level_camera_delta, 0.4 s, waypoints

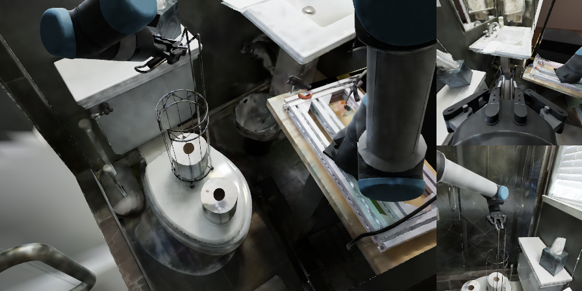R -100 495 602, 55 59 59, 72 2 -69, 24. Camera 1162, 0 84 55, 100 0 0

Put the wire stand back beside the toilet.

R501470502500500500476
